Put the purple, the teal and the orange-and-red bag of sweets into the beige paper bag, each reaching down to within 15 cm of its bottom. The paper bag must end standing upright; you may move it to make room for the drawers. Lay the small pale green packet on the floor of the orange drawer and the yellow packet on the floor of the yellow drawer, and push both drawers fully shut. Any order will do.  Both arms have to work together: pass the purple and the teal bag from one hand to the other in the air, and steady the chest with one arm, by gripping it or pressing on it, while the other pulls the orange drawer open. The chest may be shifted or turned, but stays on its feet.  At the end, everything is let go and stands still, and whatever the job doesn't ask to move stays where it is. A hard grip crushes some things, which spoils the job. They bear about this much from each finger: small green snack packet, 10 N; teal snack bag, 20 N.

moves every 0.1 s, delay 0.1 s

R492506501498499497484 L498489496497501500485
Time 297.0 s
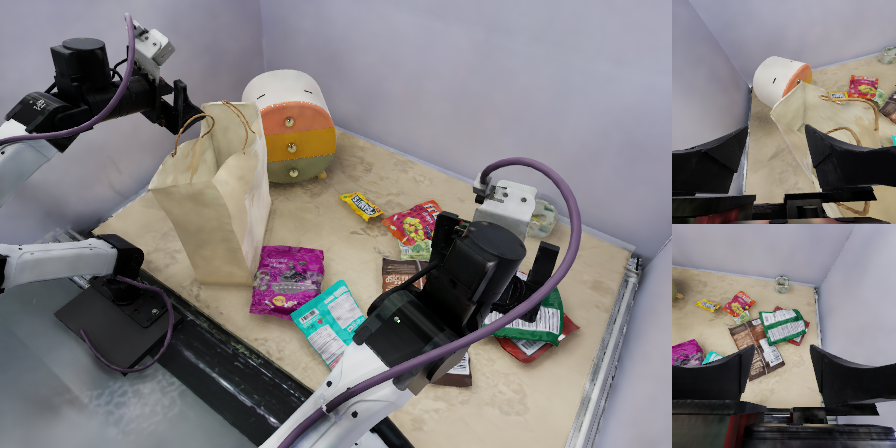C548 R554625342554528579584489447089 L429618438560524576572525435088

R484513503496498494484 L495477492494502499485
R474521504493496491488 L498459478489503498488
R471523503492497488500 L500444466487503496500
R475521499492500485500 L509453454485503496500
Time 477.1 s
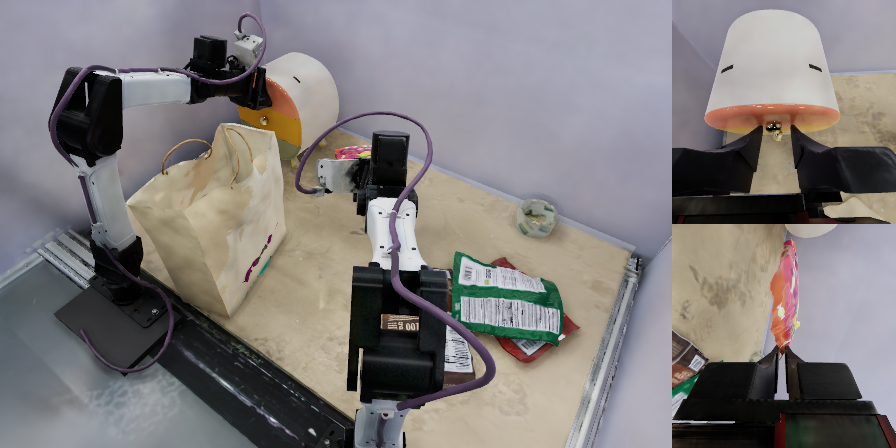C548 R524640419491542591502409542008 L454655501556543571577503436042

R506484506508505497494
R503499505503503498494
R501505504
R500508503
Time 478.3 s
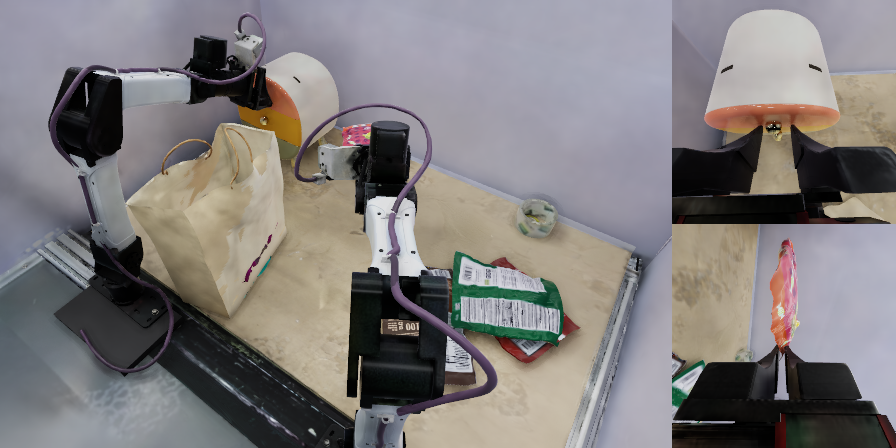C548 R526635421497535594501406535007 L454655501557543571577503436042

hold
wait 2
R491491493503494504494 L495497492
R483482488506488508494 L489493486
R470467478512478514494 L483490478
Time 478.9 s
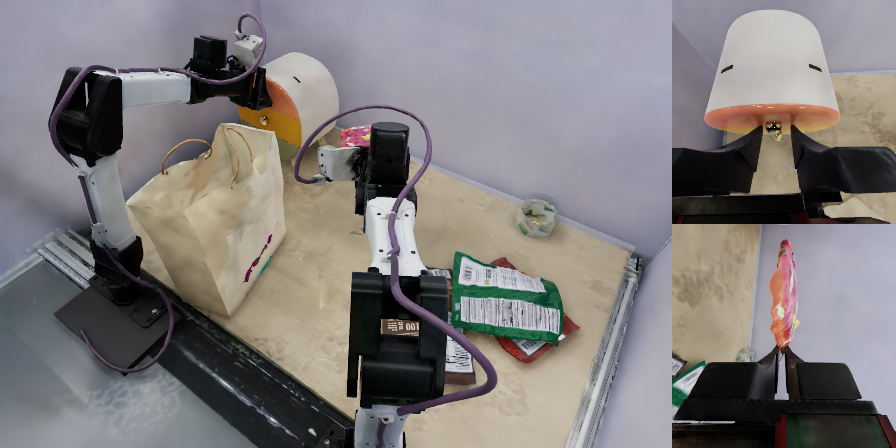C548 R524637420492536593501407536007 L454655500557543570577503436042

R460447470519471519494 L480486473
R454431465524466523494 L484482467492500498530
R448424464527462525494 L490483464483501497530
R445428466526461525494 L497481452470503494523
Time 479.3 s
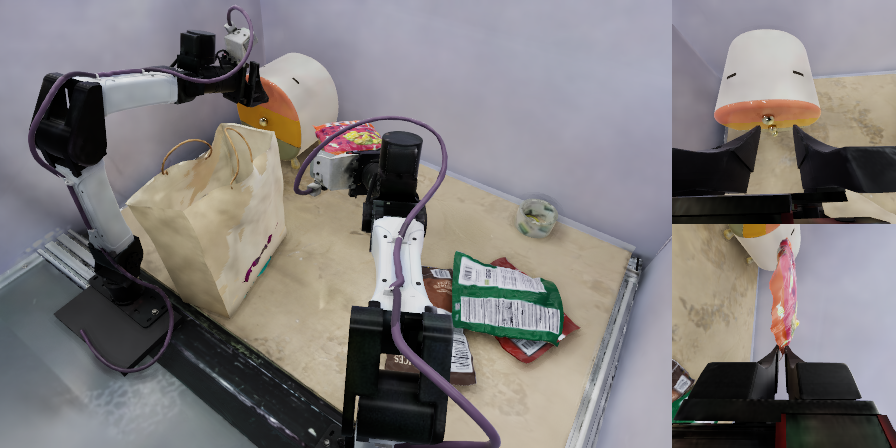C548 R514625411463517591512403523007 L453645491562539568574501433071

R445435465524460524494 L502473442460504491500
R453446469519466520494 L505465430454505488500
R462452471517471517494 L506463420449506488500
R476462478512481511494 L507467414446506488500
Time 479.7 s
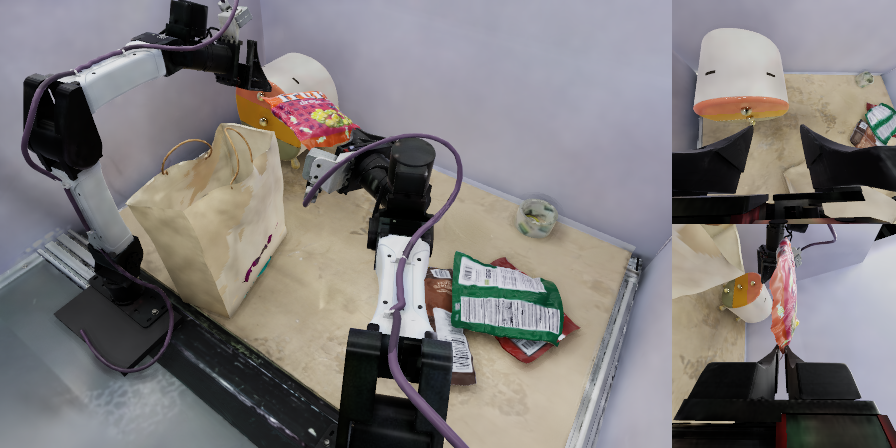C548 R500611404434490575527404511007 L457629479572547551566473430072

R488474485508489507494 L508471411443507489500
R496485492504496504494 L510476411440508490500
R501493496 L512480413438509491500
R504498499 L514478413438510491500
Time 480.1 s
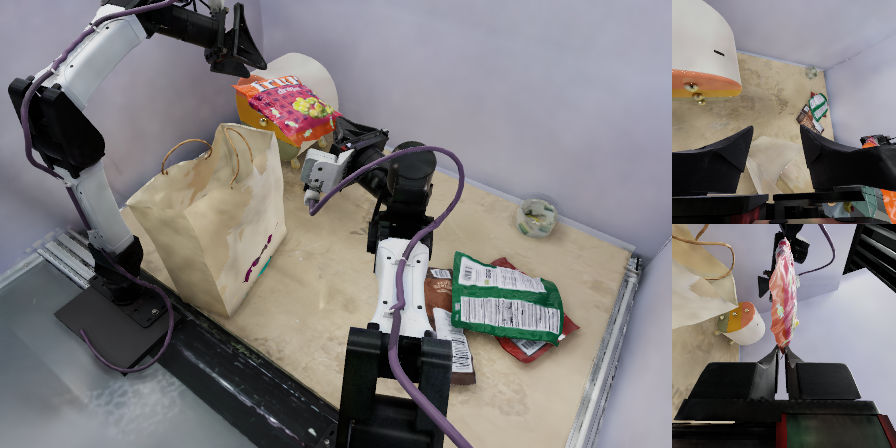C548 R496605400427481566531405507007 L461611458584548525552438442072

R504500500 L514473413439510491500
R504500500 L512468417442510491500
R504500500 L512464423445509491500
R503499500 L509470438452507493500
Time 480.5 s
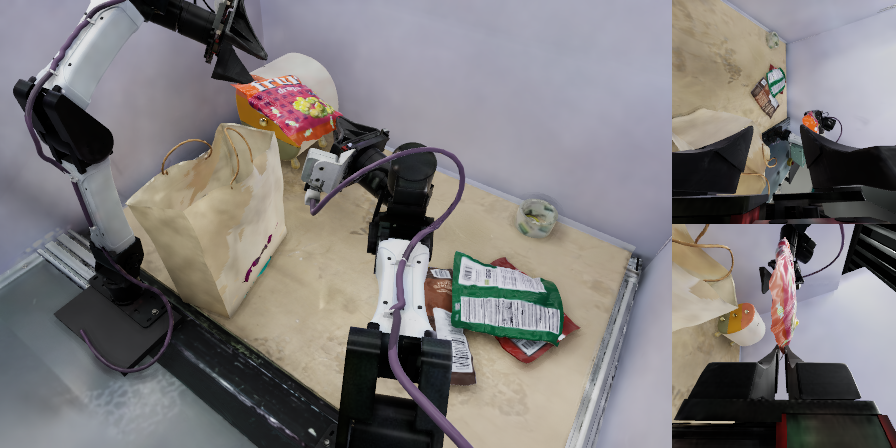C548 R496605400427481566532406508007 L466600437592540494537412471072

R503498500 L506473449459506495500
R502498500 L501482465471503498500
R502499500 L499491479481501500500
L500500491487500502500
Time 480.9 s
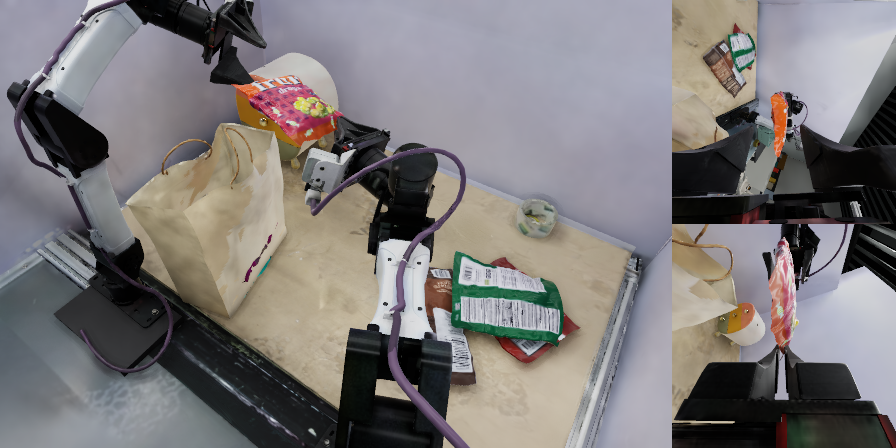C548 R496604399428481566532406507007 L468592425593529480528404494072

R502501502 L500506497490500503500
R501501502 L500508498492500504500
R501501502 L500509498492500504500
R501502501 L500509499493500504500
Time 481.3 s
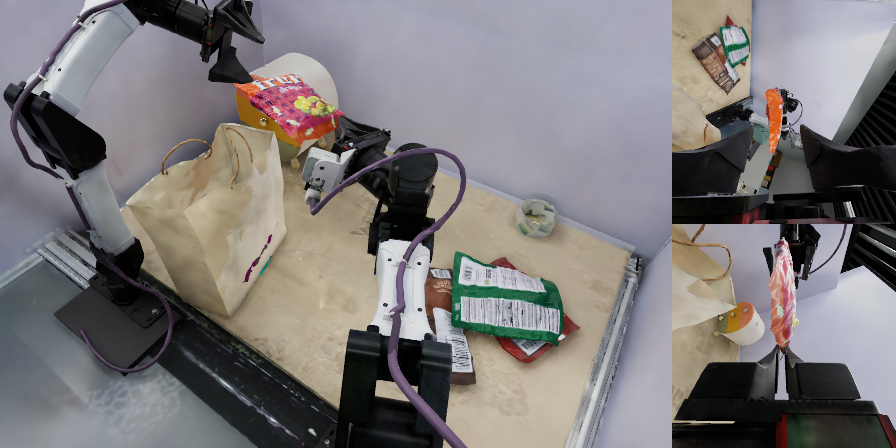C548 R497604399428480567532406507007 L468591425594528479528404497072

L500509499494500504500
L500505498496500503500
L500504499497500502500
L501503501
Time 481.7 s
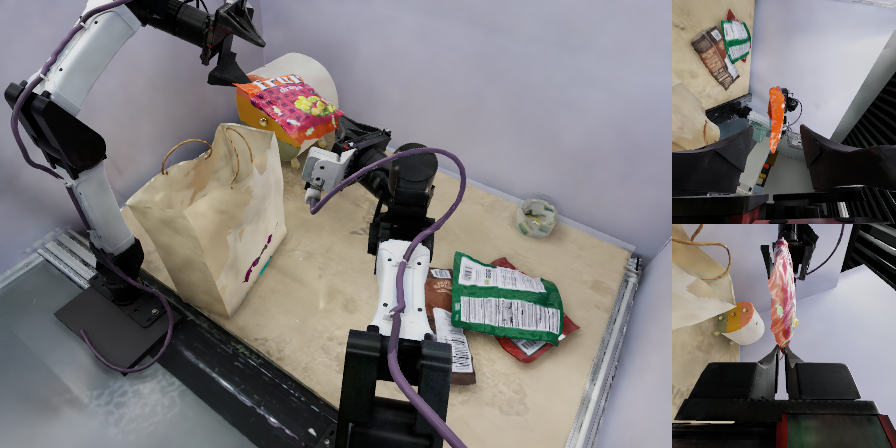C548 R497604399428480567533406507007 L468593424593529477531405502072

L501502502
L501502502
L501502502
L501501502
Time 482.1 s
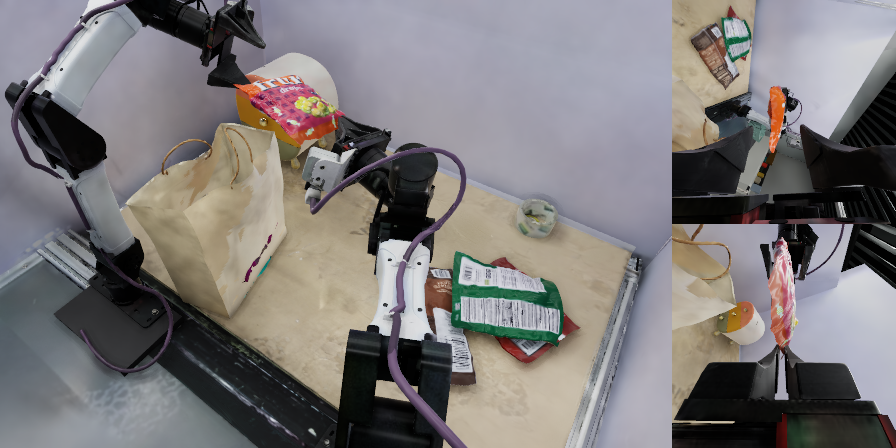C548 R497604399429480567533406507007 L468593424593530477531405503072

hold
hold
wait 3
L502502499499499499500
L505505497497498498500
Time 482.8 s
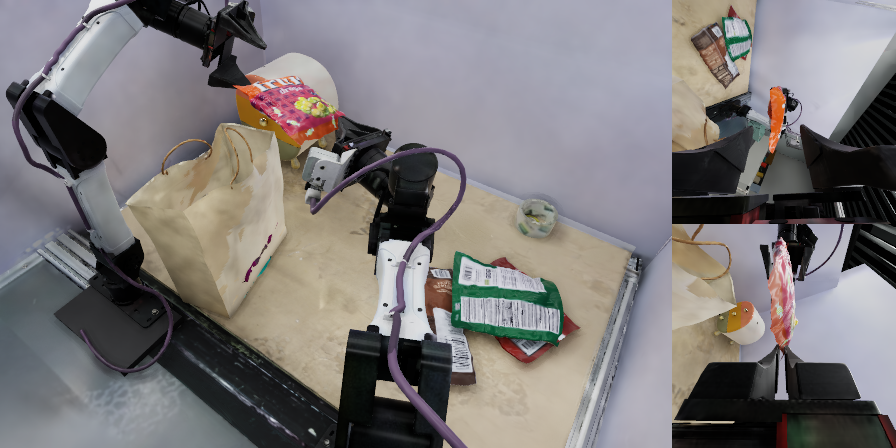C548 R497605400429481567533406507007 L468594424593530477532405504072

L508509493495498497500
L509504489496497495500
L511498488499497493500
L513495490500496492500
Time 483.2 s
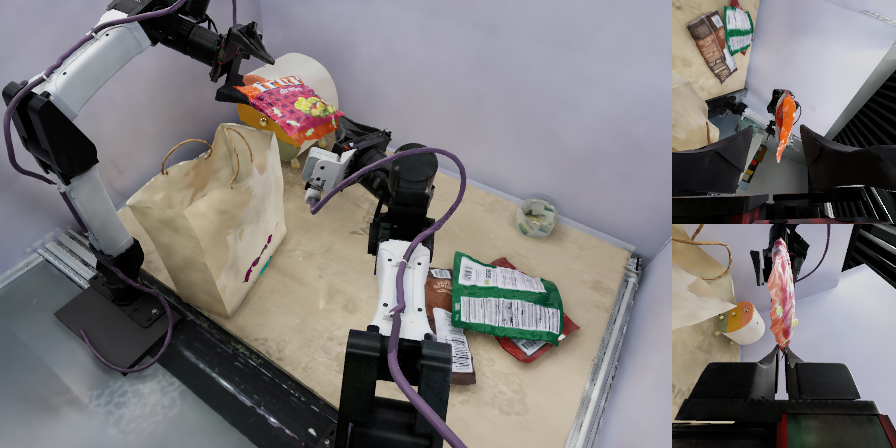C548 R497605400429481567533406507007 L471601422592528474533407515072

L518496493501496493500
L523498496501496494500
L526497498503496495500
L527496498504496496500
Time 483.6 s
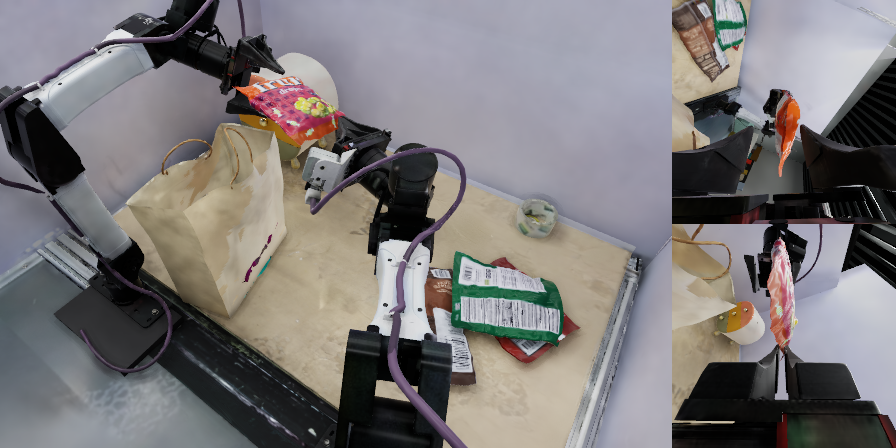C548 R497605400429481567532406507007 L477604418593524473530406519072

L518493501505495497500
L511494504505495497500
L505496508504495498500
L503497508503495499500
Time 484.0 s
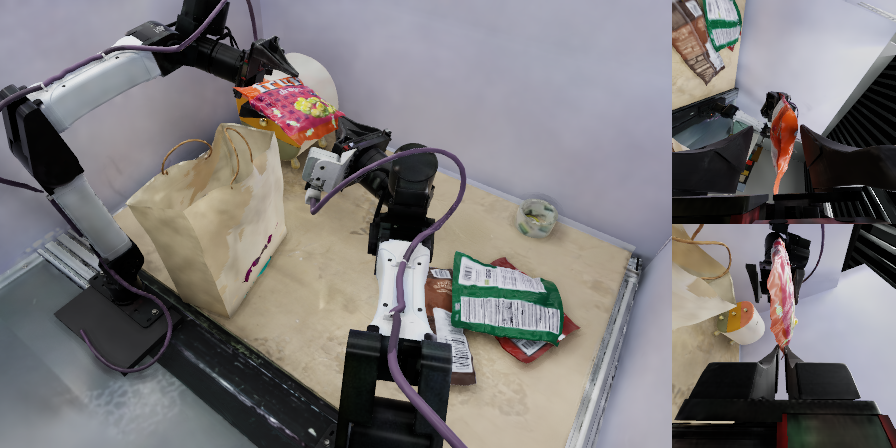C548 R497605400429481567532406507007 L482603417594523473528405517072

L502498506503496499460
L502498506503496499460
L501498505503497499460
R499498500 L500499503502498499466
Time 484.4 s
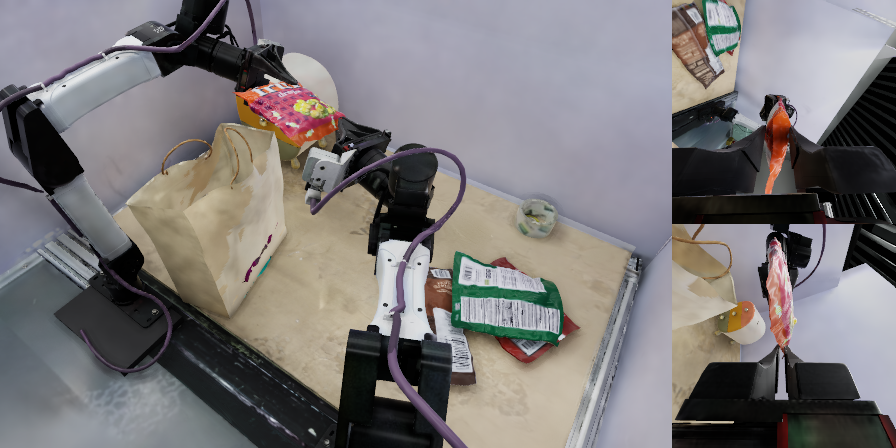C548 R497605400429481567533406508006 L482602418594522476527405517032

R499498500 L499499502502499499469
R499498500 L499498501502499499474
R499498500 L499498501501499500474
R499498500 L499498501501499500474
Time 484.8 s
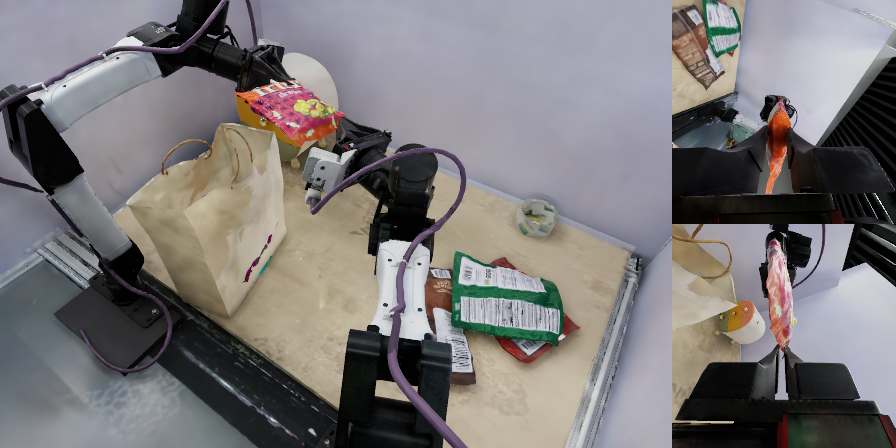C548 R497605400429481568533406507006 L482603418594522476527405517027

R499498500 L499498500
R499498500 L499498500
R499498500 L499498500
R499498500 L499498500
L499498501
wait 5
R499498499 L499498500
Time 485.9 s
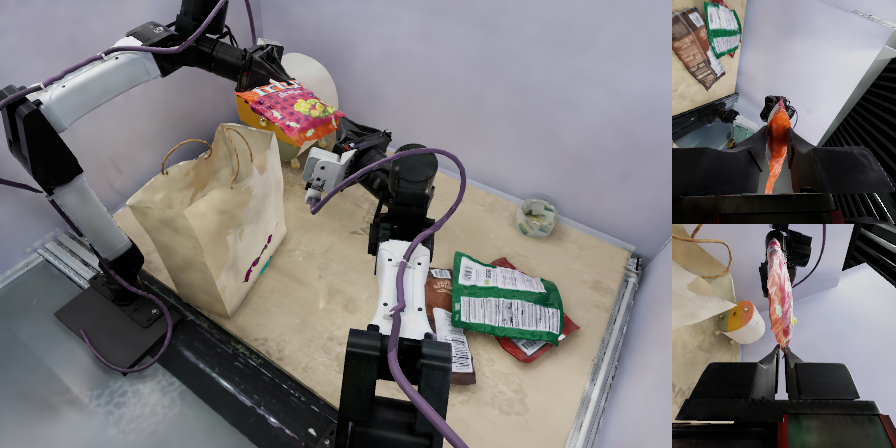C548 R497605400429481567533406507006 L482602418595523477527405516027

hold
hold
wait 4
R500500500499500500540
R500500500499500500540
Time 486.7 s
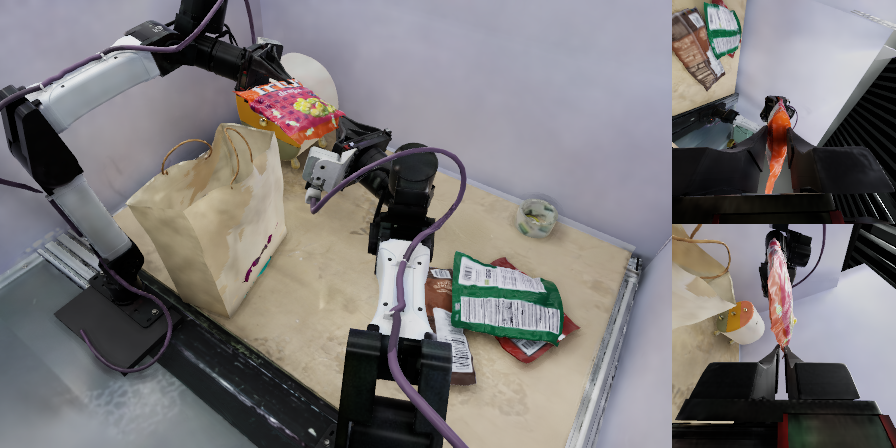C548 R497605400429481567532406507010 L482602418595523477527405516027

R500500500499500500540
R500503500499500500531 L501499496
R501504500498500500526 L501499495
R501504500499500500516 L501499495
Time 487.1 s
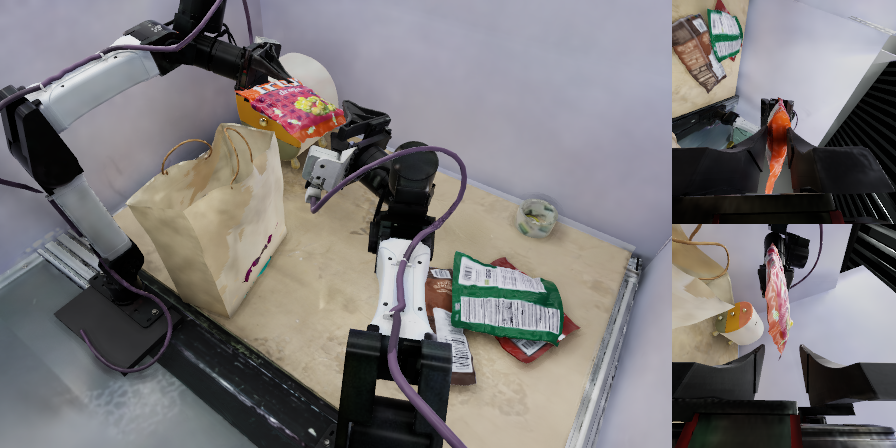C548 R497604400428480567532406507071 L482602420595523479527405516027

R501504500 L501499495
R500503500 L501499495
R500503500 L500499496
R500503500 L500499497
R510505490 L494492499
R519508480 L487486500
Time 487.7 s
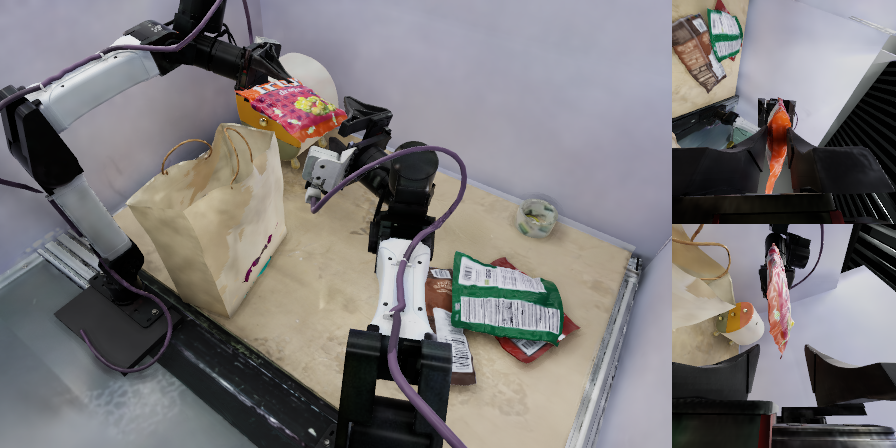C548 R497604399428481567532405507072 L482602419595523479527405516027

R533511466 L479481494510502499490
R538509456 L474481488520501498490
R529508463494505511488 L465480478534500499490
R517509473487512522488 L457476468546499499490
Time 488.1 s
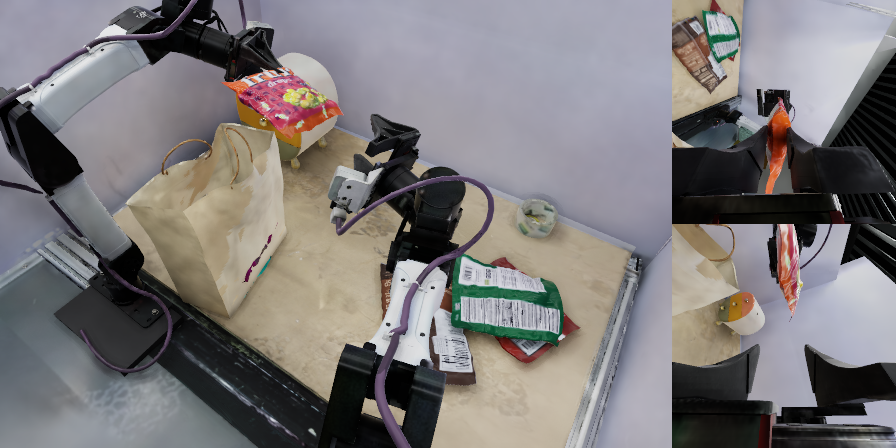C548 R512608390433481572533406506070 L477595416595523479524403502027

R508511483480518532491 L451471463556497499490
R514514490476526539500 L448472460561497499490
R524524497471532544500 L449478462563496501490
R532535502466535547500 L451483470563495503490
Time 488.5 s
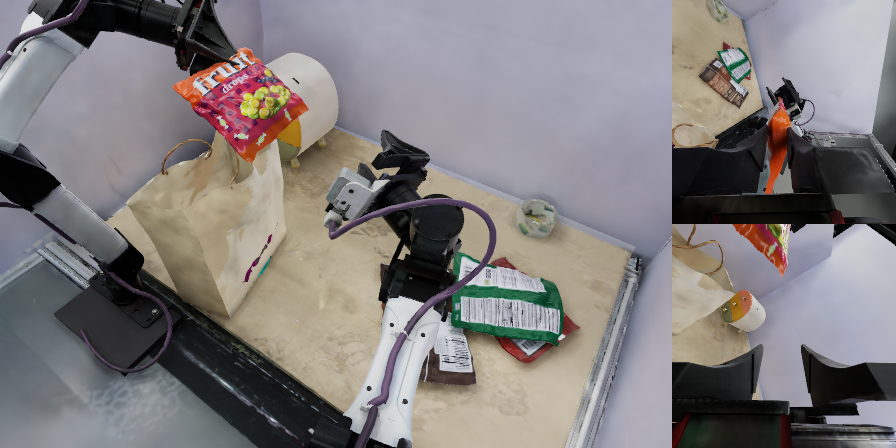C548 R510605382449475582557418510061 L461579398597523492515416447027

R536542503464537548500 L455486480561494504490
R537540501464538547500 L457487489559493505490
R536531496467539546500 L466493501550492505490
R534527491469539544500 L471496509543490504490
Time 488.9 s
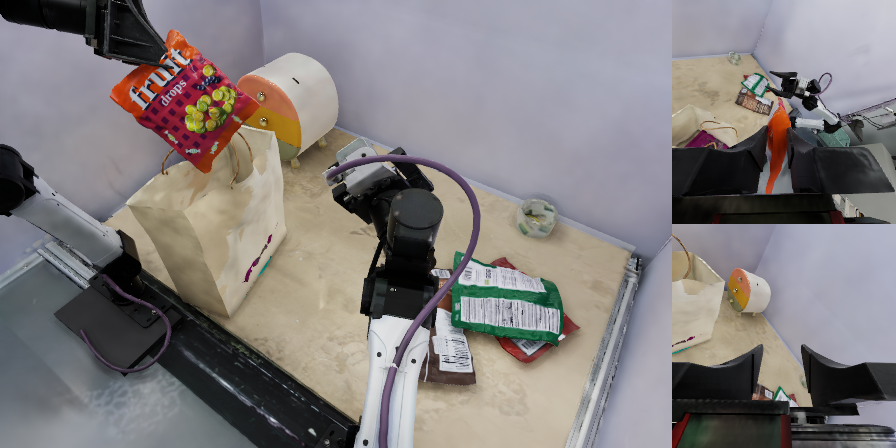C548 R517614382484492598587452511061 L444567380598517496504459409027

R532526489470538543500 L485503522533487505490
R529530489471536541500 L492505526526485505490
R524530489475531535500 L498502528519483504490
R518527489479526529500 L503502526514484503490
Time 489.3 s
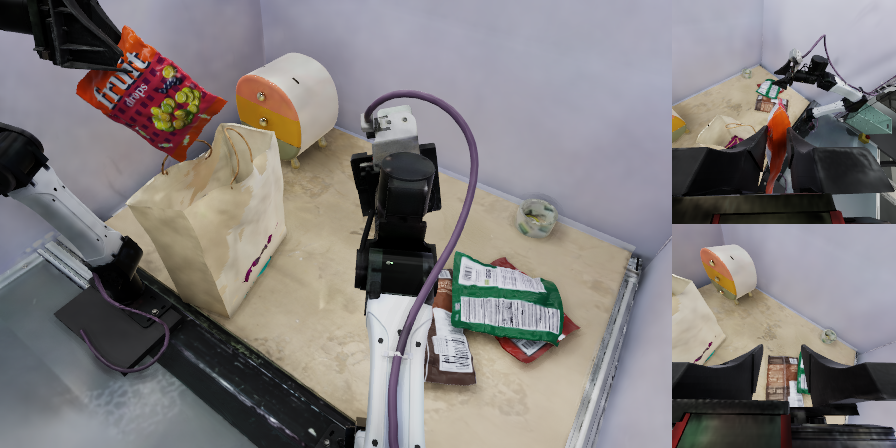C548 R525618379513518597598487489061 L437567378599517499502484401027

R511519491487518519500 L508504523510485504490
R506509495493512512500 L510506522507485504490
R503503498498507506500 L510504516505488503490
R502498501500505504500 L510503511503491502490
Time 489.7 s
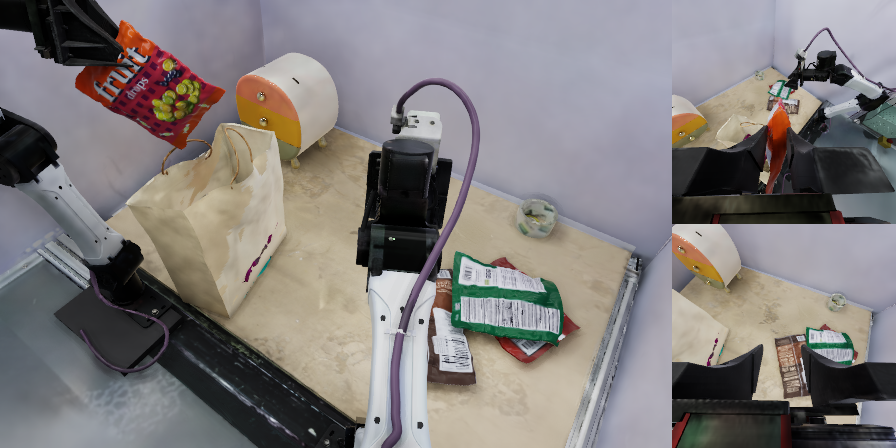C548 R527625376522534591597499477061 L437567382598519507509490401027

R501494503502503502500 L509502508503493501490
R501492504503503501500 L509502507502494501490
R501492504503502501500 L508501503501496501490
R500494504 L506499501
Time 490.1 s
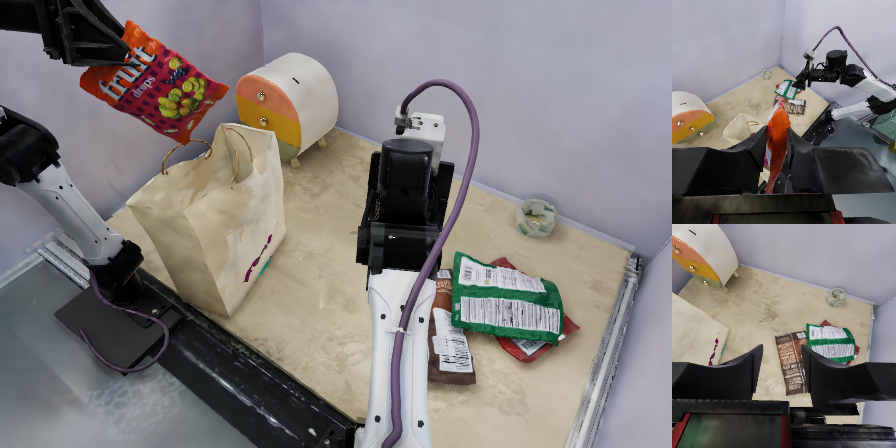C548 R527624376524534591597500474061 L438568384597521513514493401027

R501495503 L504497499
R500497502 L501496499
R500497502 L497495499499501497490
R500497502 L496495500499501497490
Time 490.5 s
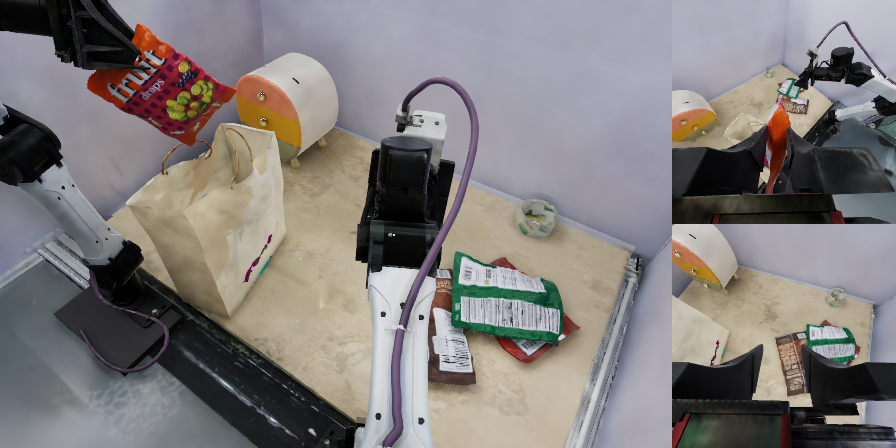C548 R528624376525534591596501473061 L440569384597522514516494401027

R500497501 L496496500
L497499500
L500501498
L501502498
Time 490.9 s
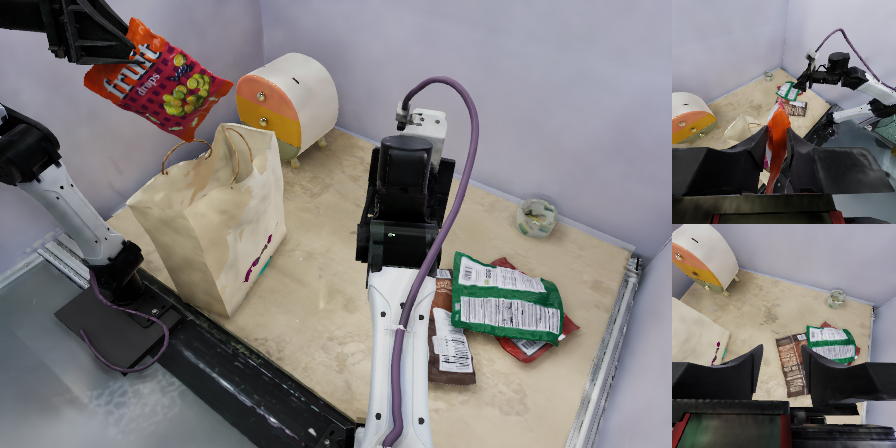C548 R528623377525533591596501473061 L439567385597519514515493401027

L501502499
L501502500
L501502500
L501502499
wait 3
L495514503498497506490
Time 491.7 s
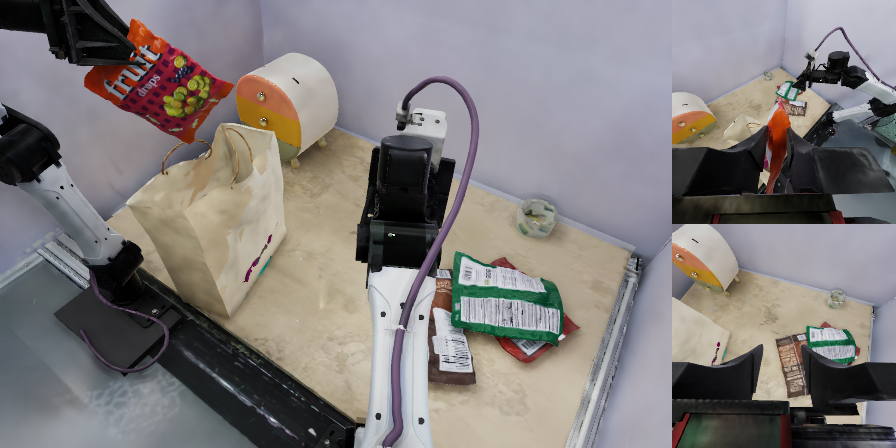C548 R528623377525532591596501473061 L439568384597519513515493401027

L490527506496494512490
L486538508496493515490
L484544510496491517490
L485545509497491516490
L485541510497491513490
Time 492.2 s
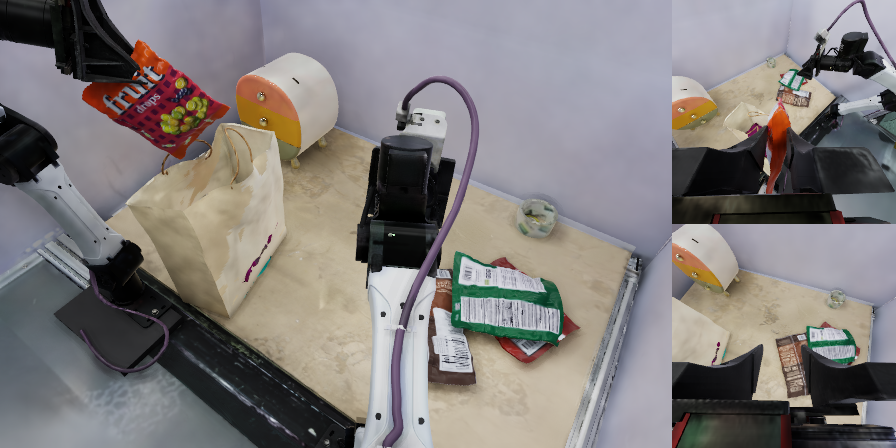C548 R528623377525532591596501473061 L437578386593533518521493402027

L488540509498491511490
L490539509499490511490
L495536508502489509490
L500535506504489508490
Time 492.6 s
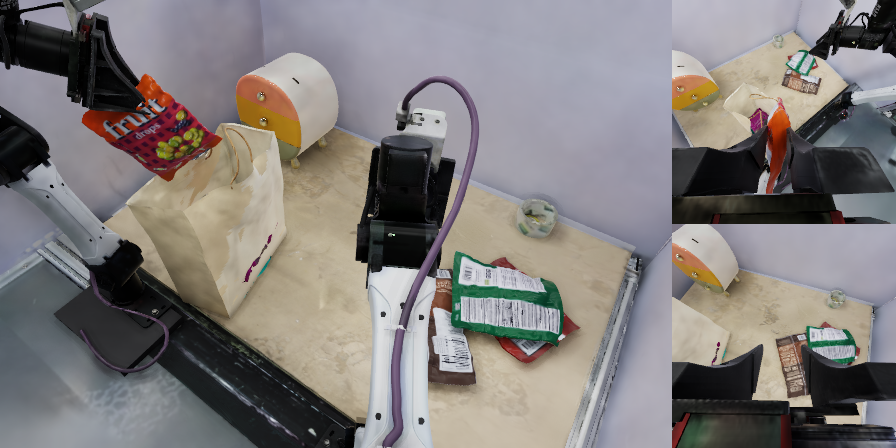C548 R528623377525532591596501473061 L435590386587544521526495404027

L503536506508488508490
L505535510511486507490
L507531512515485505490
L508530514518484505490
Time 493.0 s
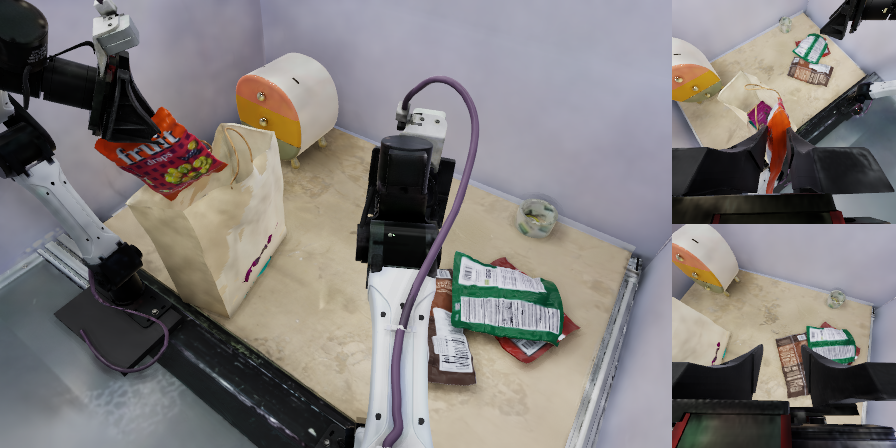C548 R528623377525532591596501473061 L438603384581551529530506405027

L509524515519486502490
L510520517520488499490
L511517517520491497490
L510513516519493495490
